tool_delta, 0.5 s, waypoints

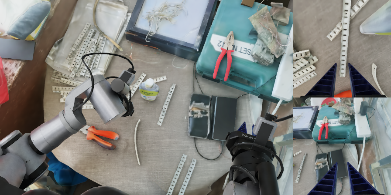R 286 811 123, 24 64 73, 95 0 -31, 24. L -91 1005 224, 10 98 19, 88 0 -47, 28. Camera 1037, 0 97 25, 100 0 0

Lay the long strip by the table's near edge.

R500500500500500500501 L496501521500500500499
